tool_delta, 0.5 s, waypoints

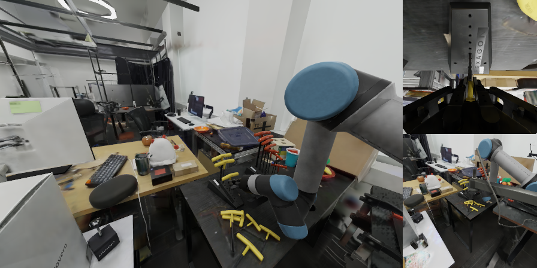R 162 466 522, -38 58 72, -89 0 -46, 9. Camera 568, 0 36 93, 100 -1 0

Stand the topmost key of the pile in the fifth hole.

R500500500500500500511
